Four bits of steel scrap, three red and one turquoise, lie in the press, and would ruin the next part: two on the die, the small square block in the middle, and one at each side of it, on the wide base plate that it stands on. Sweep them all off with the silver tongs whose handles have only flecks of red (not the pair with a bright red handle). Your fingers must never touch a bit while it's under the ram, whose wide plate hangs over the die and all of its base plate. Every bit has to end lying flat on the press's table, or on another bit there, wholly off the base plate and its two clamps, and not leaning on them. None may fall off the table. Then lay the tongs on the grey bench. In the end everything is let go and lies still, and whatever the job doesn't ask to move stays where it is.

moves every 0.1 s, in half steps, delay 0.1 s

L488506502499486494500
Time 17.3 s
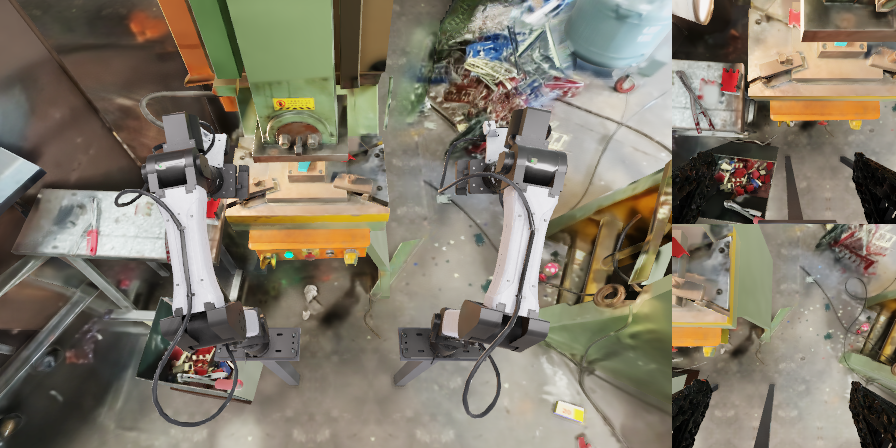C562 R578670365502586551600498499094 L442673365500587549600500499094

L474512502498470488500
L455520506497458481500
L444526509498450479500
L434532517499450476500
L430534521500450475500
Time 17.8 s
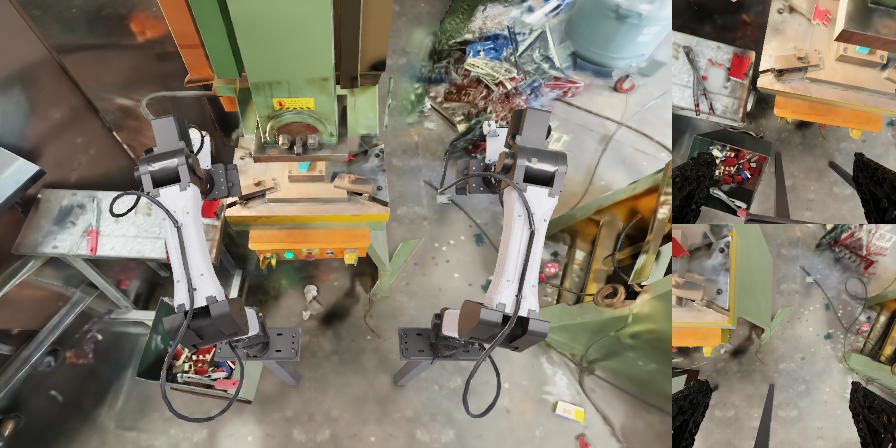C562 R578670365502586551600498499094 L433677364496589545597493523094

L426536523502452474500
L427536525503454476500
L452524521504468482500
L451524524506468481500
L445528525505464479500
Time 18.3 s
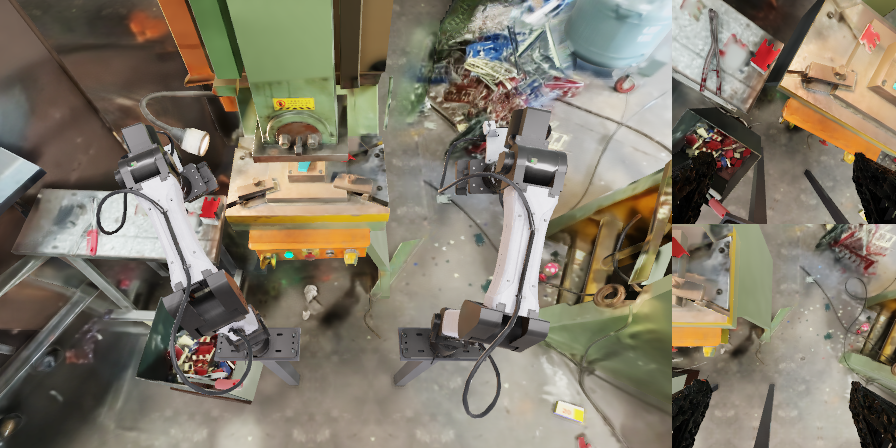C562 R578670365502586551600498499094 L419684366494591541586483549094

L452526521504470482500
L449534523504466482500
L446534522503464480500
L454526520505470484500
L446532522502466483500
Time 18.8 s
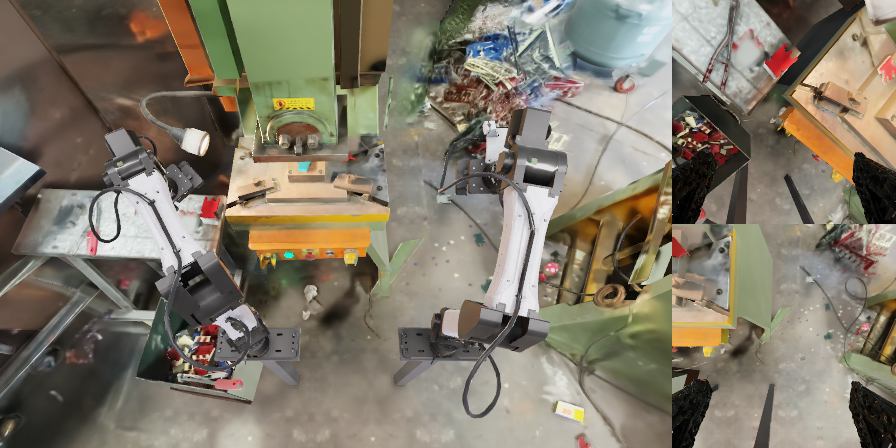C562 R578670365502586551600498499094 L408692369494592538570477567094

L443534526504462482500
L454526520505468484500
L447528524505464484500
L442530526507462483500
L451522524506468486500
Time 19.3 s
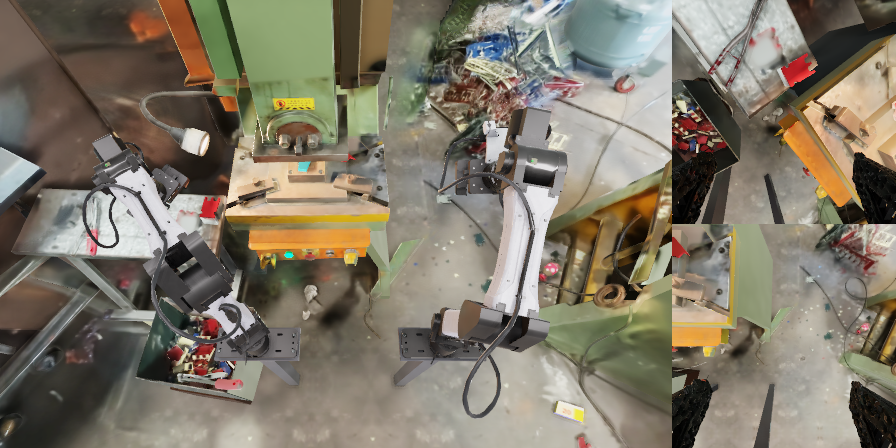C562 R578670365502586551600498499094 L399700371495594535552473581094

L444526527506464486500
L440522532506460486500
L448512530508468489500
L443524528507464487500
L443532528506460486500
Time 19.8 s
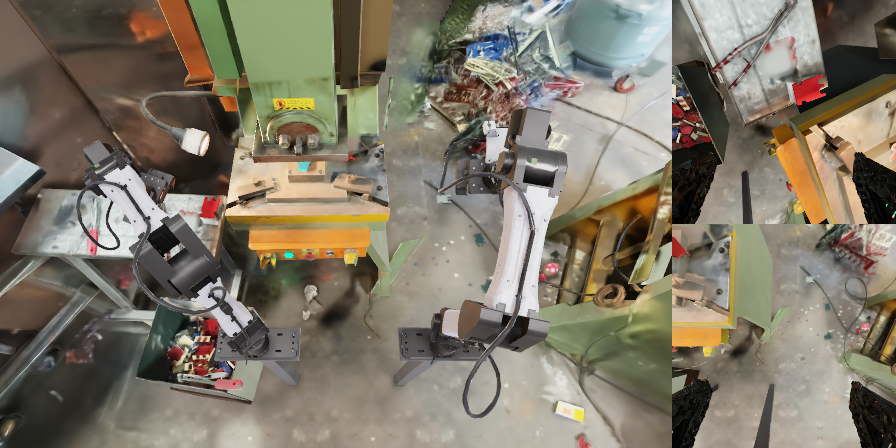C562 R578670365502586551600498499094 L390708373496595532532471590094

L451520526507466487500
L447530528506464486500
L445534529505460484500
L453524527505466488500
L451536528504462486500
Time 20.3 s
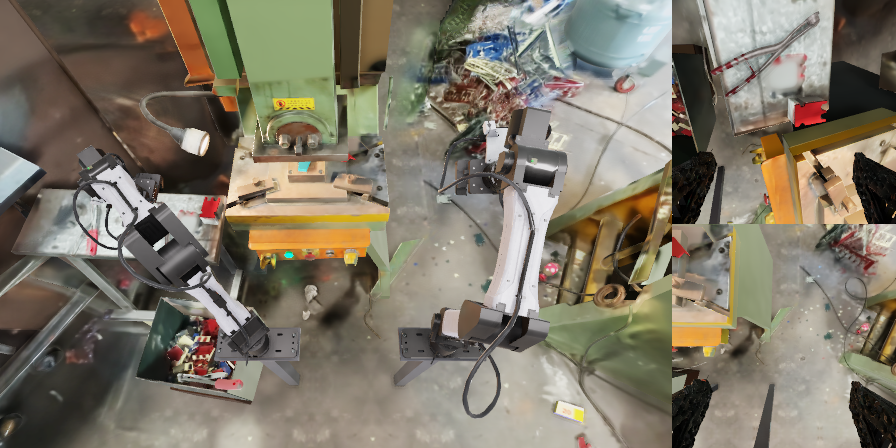C562 R578670365502586551600498499094 L381717377497595530508471595094

L450542529503458485500
L455530526505466488500
L453540527503462485500
L453546527502458483500
L459534526504464486500
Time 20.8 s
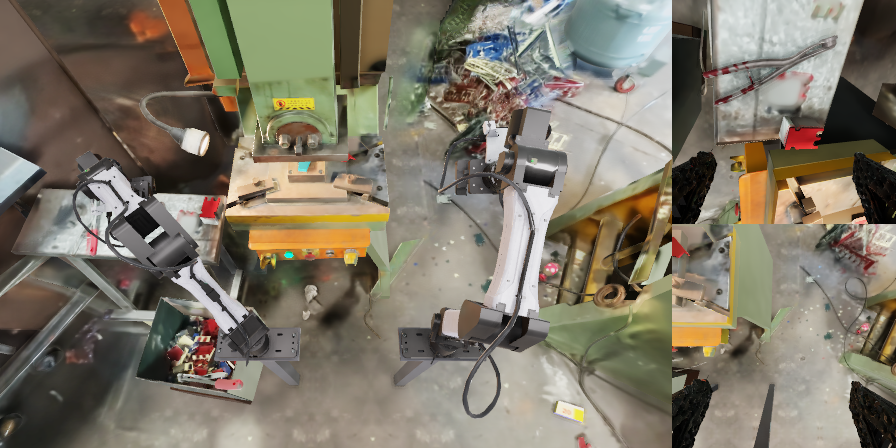C562 R578670365502586551600498499094 L374726382499596528486472595094

L464548526502462483500
L464554526501456481500
L459562533501450481500
L462570531499446478500
L468568529499444476500
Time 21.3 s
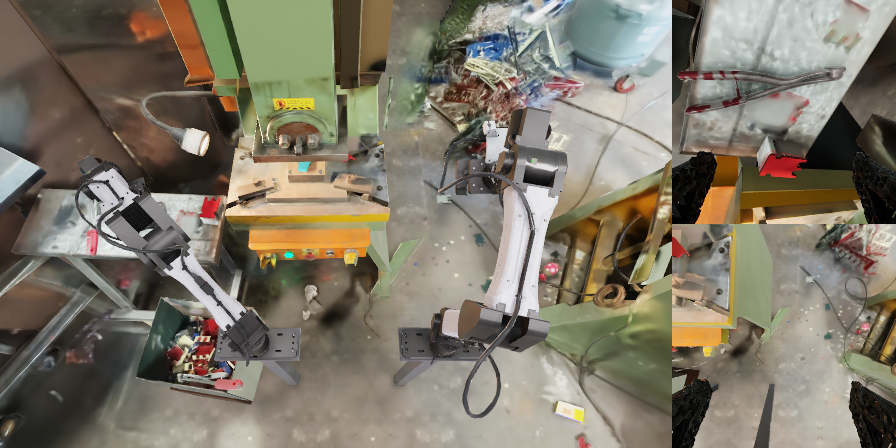C562 R578670365502586551600498499094 L368739386501597526460477589094

L472562528501444477500
L477556526500444475500
L484556525500444475500
L485552524498444474500
L493550517498446474500
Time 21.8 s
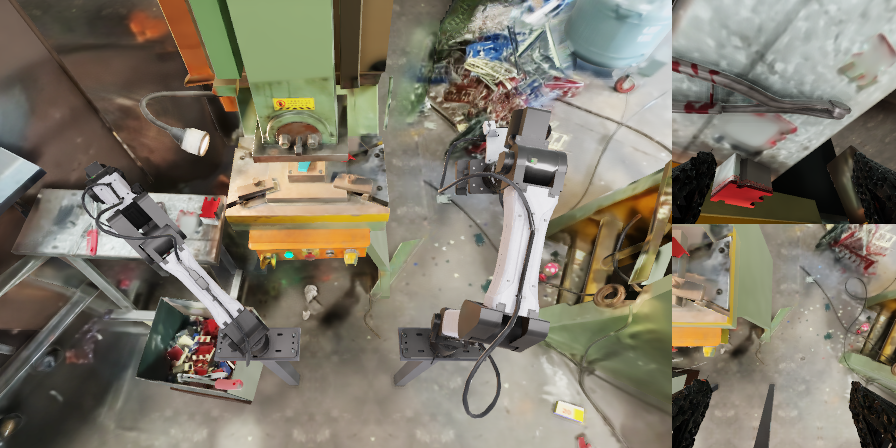C562 R578670365502586551600498499094 L363751392504597526432484571094

L498536513498458479500
L506530508498462479500
L505526509499464480500
L506526508499468480500
L507528505497474481500
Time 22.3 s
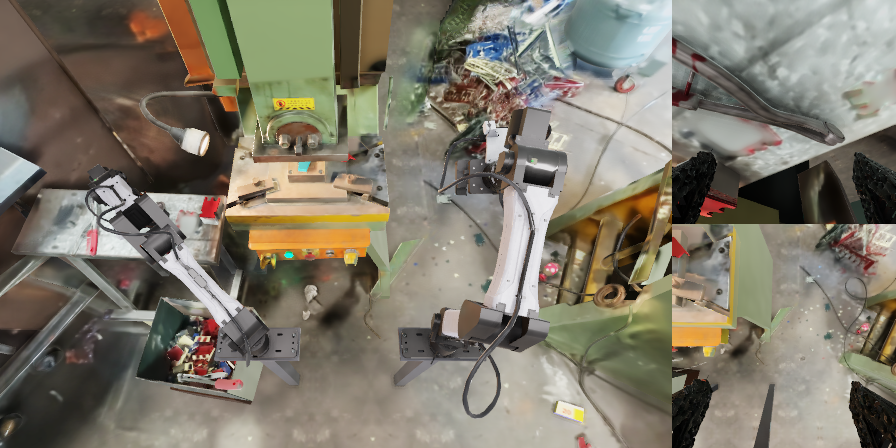C562 R578670365502586551600498499094 L361756394505596527416490553094

L507528505497474481500
L509526504496472480500
L514526501495470478500
L517526498495472478500
L520522494494480480500
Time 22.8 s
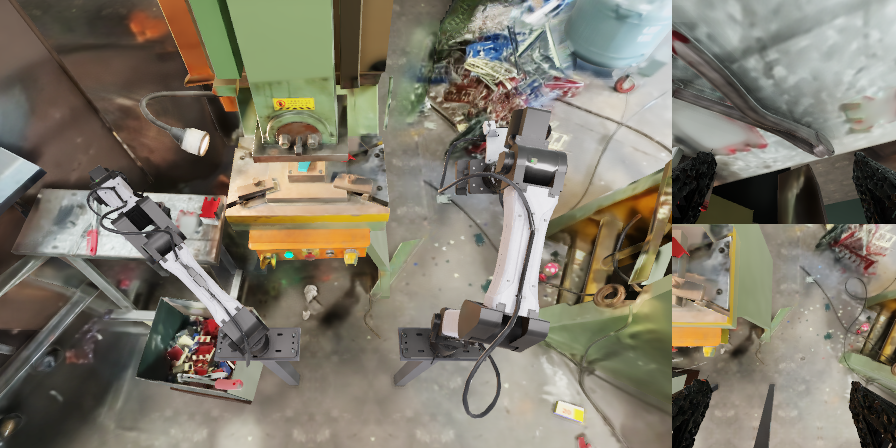C562 R578670365502586551600498499094 L360759397506596528408495539094

L519518492493488483500
L519514492494492485500
L518512491495496487500
L521514489494496485500
L521514489493498488500
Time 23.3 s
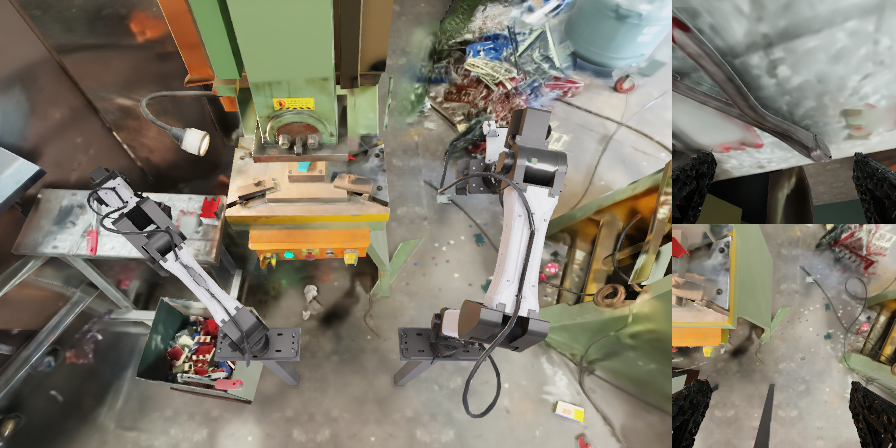C562 R578670365502586551600498499094 L360759397507596529407496535094

L519514490494498489500
L515510490495500491500
L509504495497500495500
L505504497
hold
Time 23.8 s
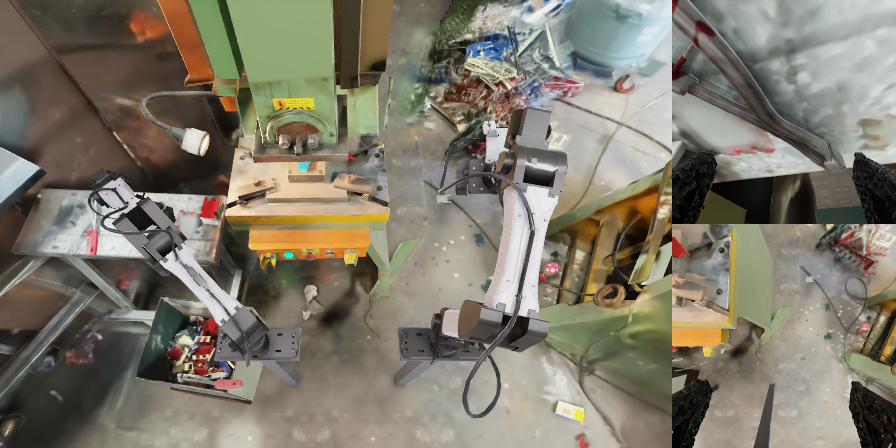C562 R578670365502586551600498499094 L363761396512596526406502535094

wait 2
L496528502500500504500
L496558502
L494566501501498506500
L490560507502498508500
L483542516503498510500
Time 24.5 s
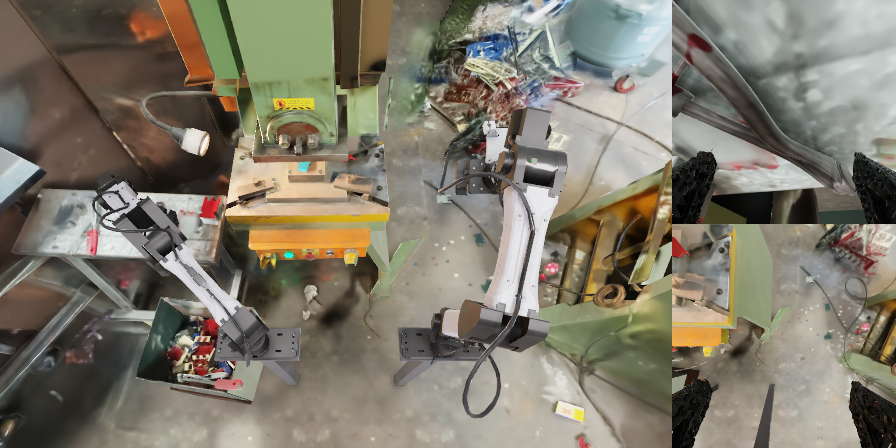C562 R578670365502586551600498499094 L364768395513596525406503534094

L488522516504500507500
L496512514502500504500
L496502514502500504460
L495500512502500504460
L497500511502502504460
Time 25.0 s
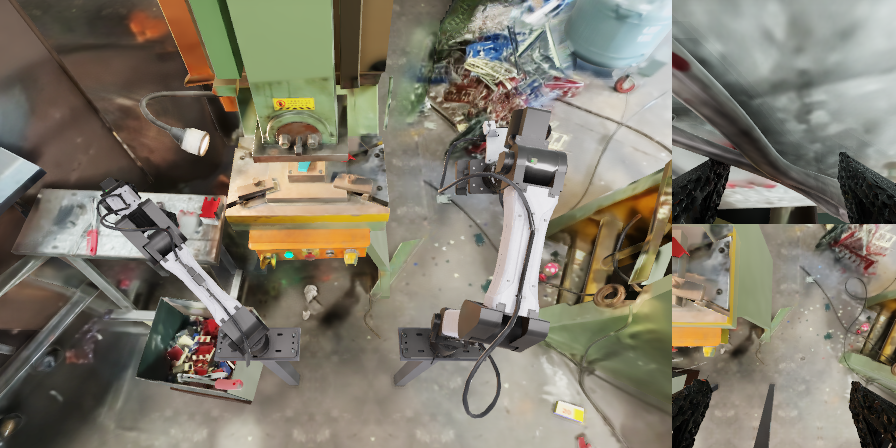C562 R578670365502586551600498499094 L363771396512596526406503533056

L498502508502502504460
L498504508502502504460
L498506505500504504473
L498506505500502504479
L497506504500502504479
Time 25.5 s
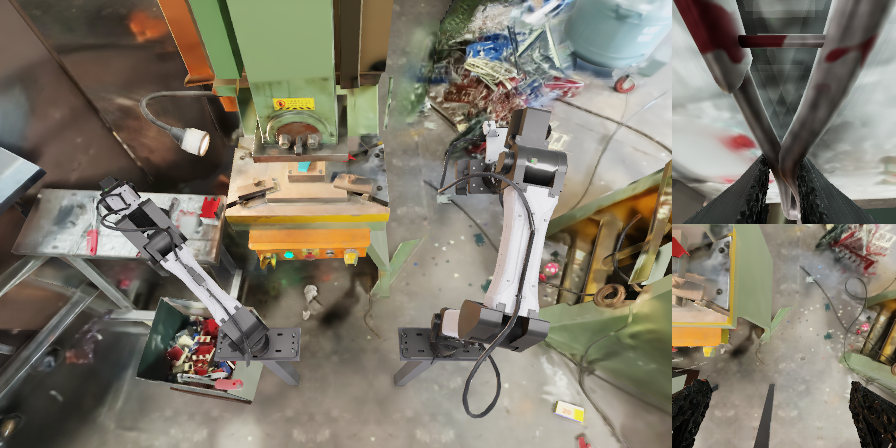C562 R578670365502586551600498499094 L363770396512596527406503533021

L497506504500502504479
L506492486497516499490
L513480466492532493490
L513472461494546494490
L512464455494552494490
L512454450498554496490
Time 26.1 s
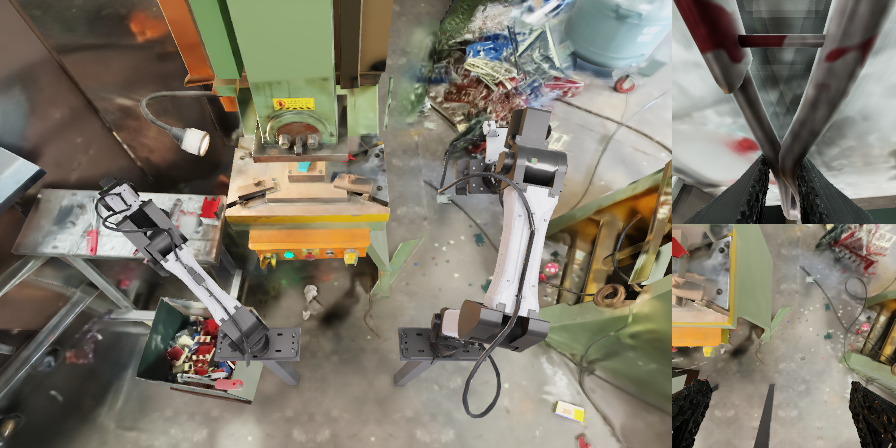C562 R578670365502586551600498499094 L364769395516596523413503549021

L504444448502554499490
L503456437499554498490
L504462430498554496490
L507466428496554497490
L511468426494554497490
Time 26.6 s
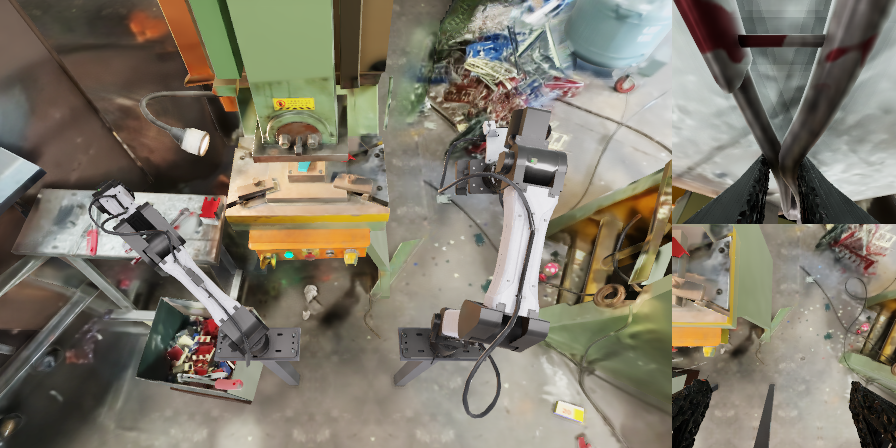C562 R578670365502586551600498499094 L366769387524596516435504576021

L512466428495556496490
L507458433496556497490
L507466433497554495490
L509478427496554493490
L506480438497556495490
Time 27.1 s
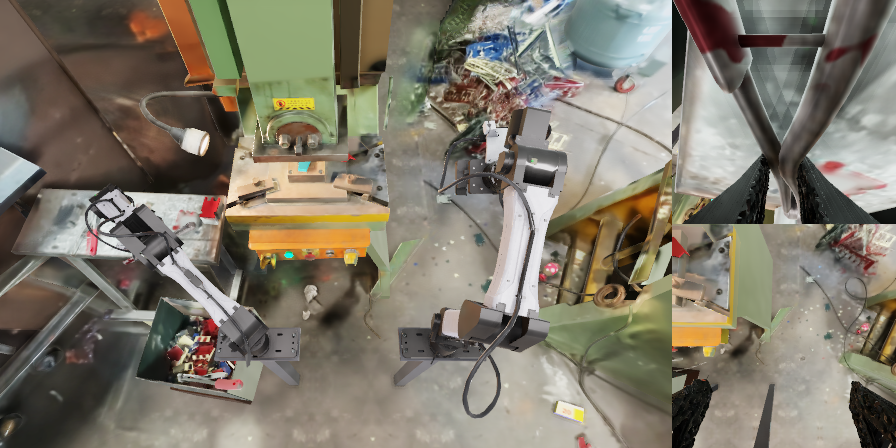C562 R578670365502586551600498499094 L368770379529596506464504593021

L502480449498556496490
L501486459496554497490
L500494466496552497490
L500502484501534497490
L503510496504516495490
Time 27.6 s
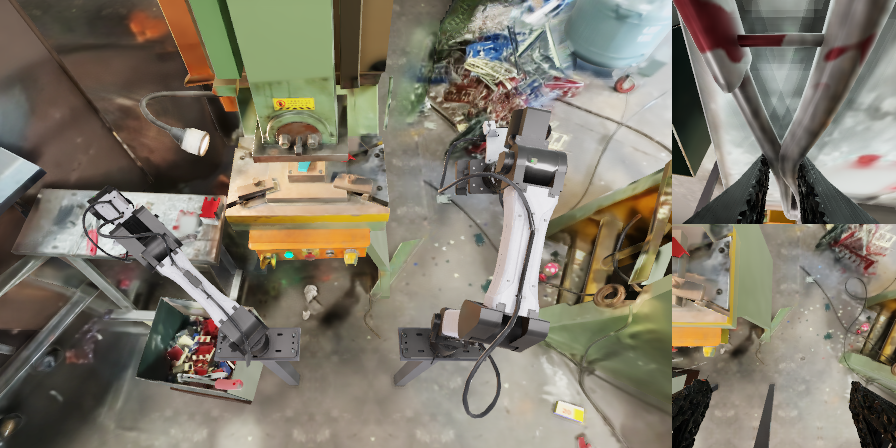C562 R578670365502586551600498499094 L368770376528596501494501600021

L502510492502504495528
L502510492500502496528
L502508490498502496523
L499500494
L499500494
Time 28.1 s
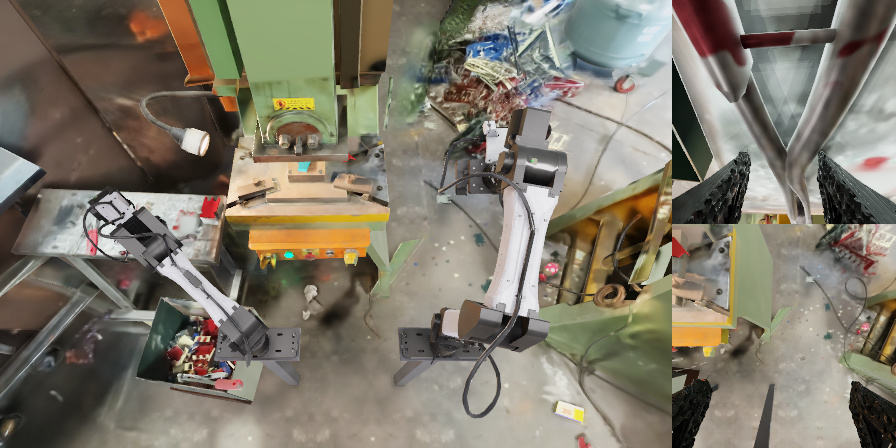C562 R578670365502586551600498499094 L368771376529596500496501600048

L499500494
L493486495500500513500
L487472498501500531500
L491464500502500546500
L487454509501500558500
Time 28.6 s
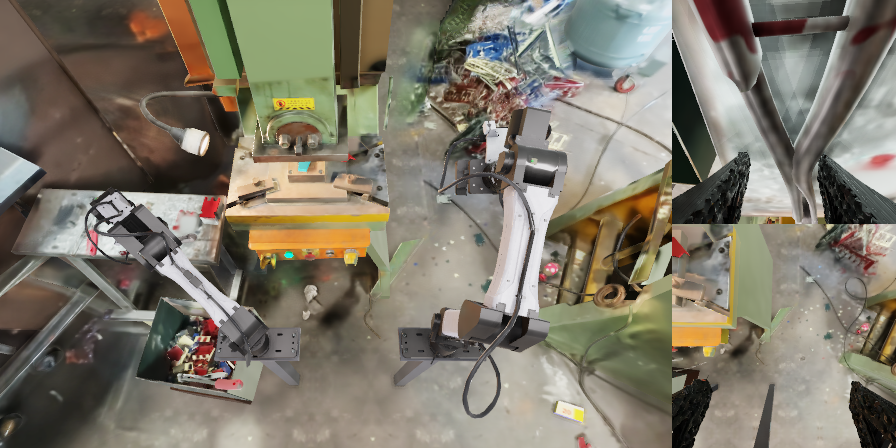C562 R578670365502586551600498499094 L370771374524597499498502600048

L477444521506498567500
L468436529509496572500
L462428527513494575500
L458420527516492577500
L462418527517492575500
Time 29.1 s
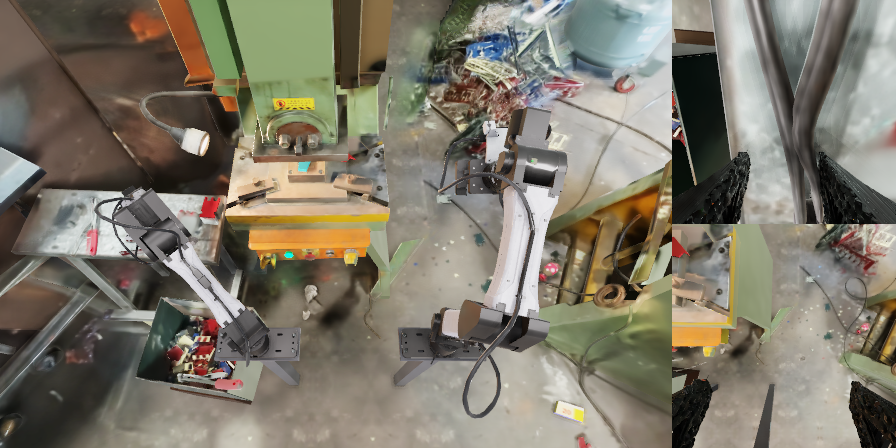C562 R578670365502586551600498499094 L375769373493600495502505600048

L468420529516492573500
L472422528518492572500
L476422527517492570500
L481422524518492568500
L483422523520492567500
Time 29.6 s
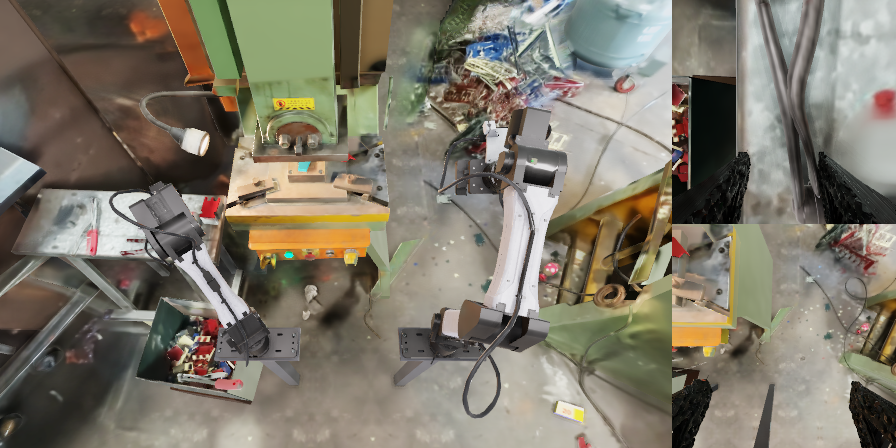C562 R578670365502586551600498499094 L379766373462592496505506600048

L488424520519492565500
L490424519519494562500
L482426521520492551500
L477432521522492541500
L476440519521492534500
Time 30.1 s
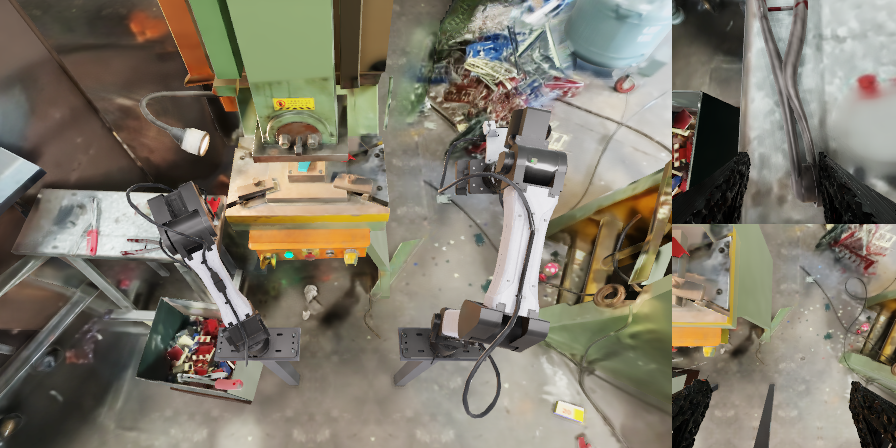C562 R578670365502586551600498499094 L383765374442581498507508599048

L485448515518492529500
L491452514517494527500
L492456515518494525500
L492460511517494523500
L492462511514494522500
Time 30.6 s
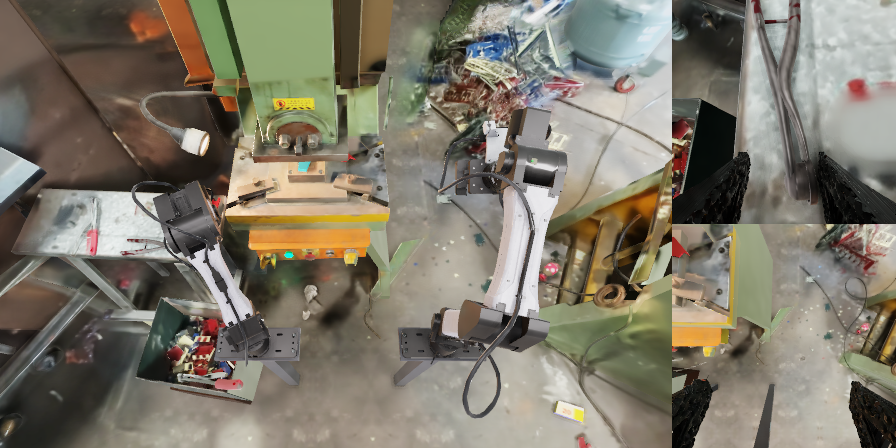C562 R578670365502586551600498499094 L384765374436576499508507599048

L490462510515494519500
L489462508514494518500
L487464505513492516500
L487464505512492514500
L487464505512492514500
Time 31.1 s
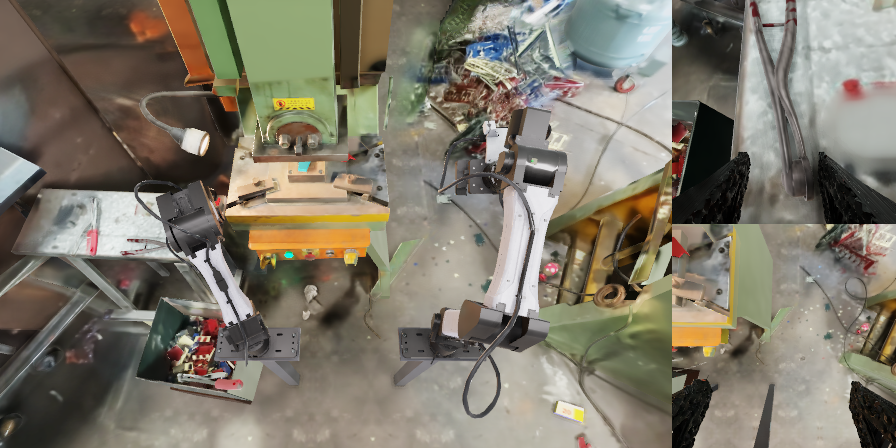C562 R578670365502586551600498499094 L384764375433575500508507599048

L488464507514494513500
L489466506513494511500
L491468509511496508500
L490470512510498506500
L494482510506500503500
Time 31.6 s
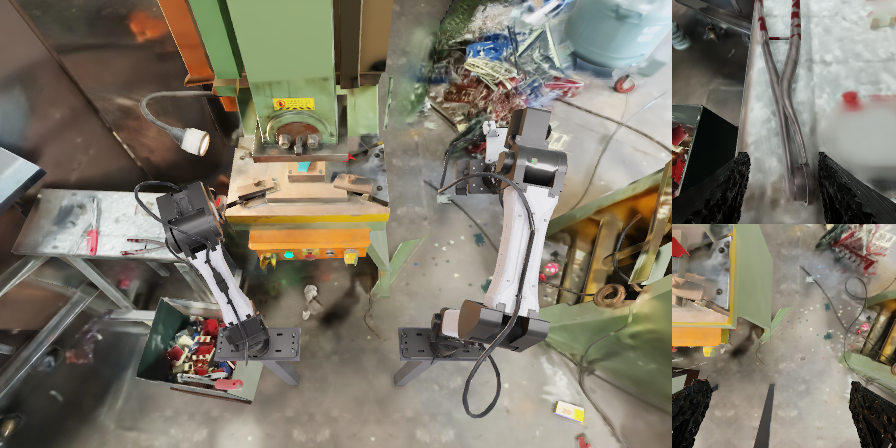C562 R578670365502586551600498499094 L383761375430571502505503600048

L497494504
hold
L501504497
L502504499
L501504497
L502504499
L502504499
L502504499
hold
L502504499
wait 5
L500506504501502515500
L498510510503504532500
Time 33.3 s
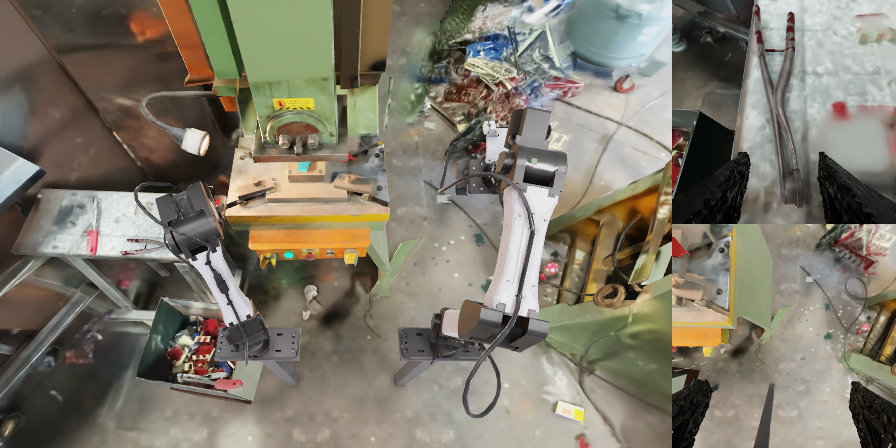C562 R578670365502586551600498499094 L382760376429570503505500600048

L499514514505506547500
L494518519506506554500
L482526525506504537500
L469524535511502521500
L478520514507498512500
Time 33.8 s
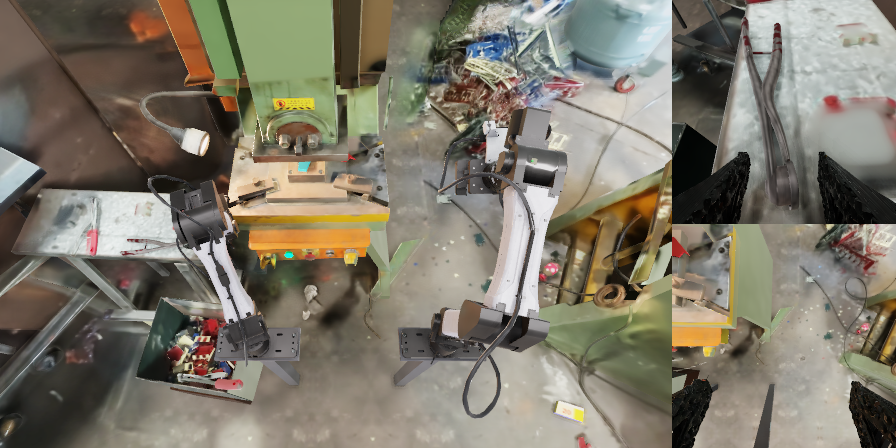C562 R578670365502586551600498499094 L384766378417555509511501599048

L493520495500496509500
L497516486497494506460
L496516484494494506460
L496518484496494505471
L497518486495496503480
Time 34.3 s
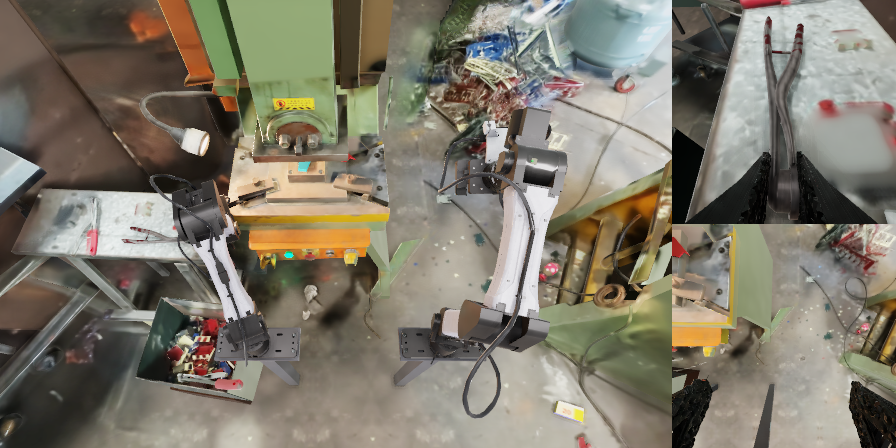C562 R578670365502586551600498499094 L383766379415552510511499599020

L497518486495496503480
L496518484495496503480
L494496485495496503490
L494476485491496500490
L500452487487500498490
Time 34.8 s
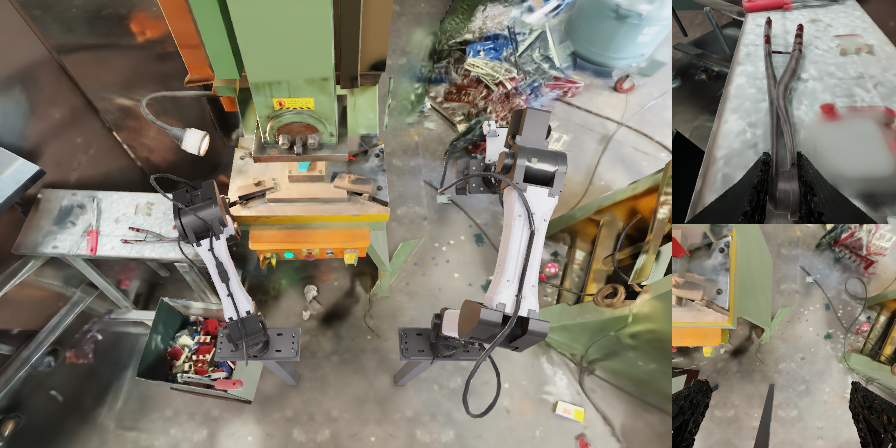C562 R578670365502586551600498499094 L382766379414550509510499600020

L501428486486502499490
L508412489477512499490
L512398496471522502490
L515398499467530502490
L518404495463534504490
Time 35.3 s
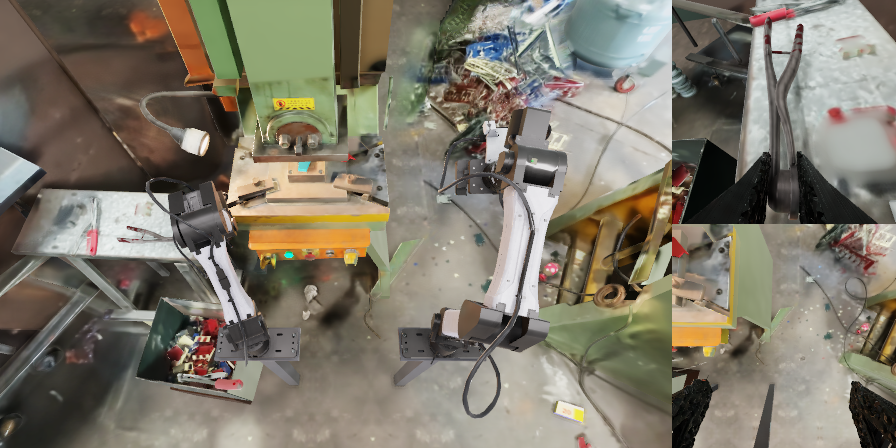C562 R578670365502586551600498499094 L384756375415553506516514598020

L522410499463538504490
L527412504463540504490
L532412513469544505490
L534410518472546506490
L538412521476550506490
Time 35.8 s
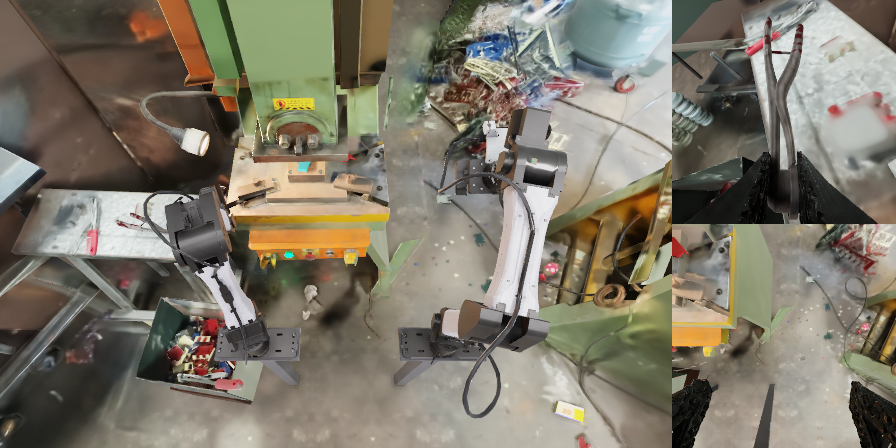C562 R578670365502586551600498499094 L388743374416553513536536586020

L540414524479550507490
L541416526481552508490
L542418528483552511490
L545420528486554512490
L545420530489554513490
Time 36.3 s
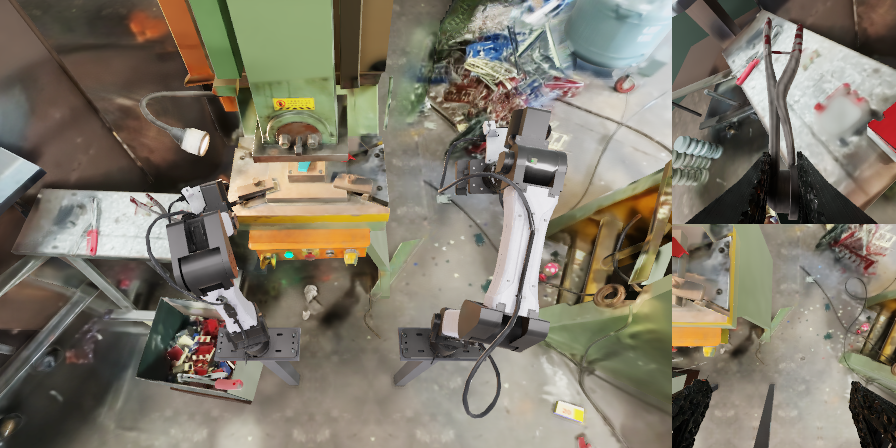C562 R578670365502586551600498499094 L395732376420553528556550565020

L548418535492554515490
L549418537495554516490
L553420540499554519490
L555420539500554521490
L557422540501554520490
